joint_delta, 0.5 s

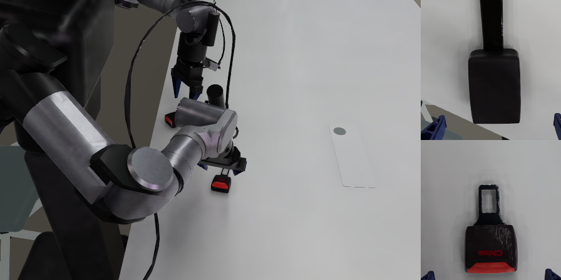R joints -58 -41 65 -103 -61 60 -97, 340 9 82, 10 46 -88, 98 -21 0, 77. L joints -6 68 -16 -116 72 87 20, 207 322 81, -14 -11 -98, 63 -78 0, 78. Camera 355 -794 884, -4 76 -65, 100 5 0

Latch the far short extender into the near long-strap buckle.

R515525514545516472478501 L507481475517469479509499
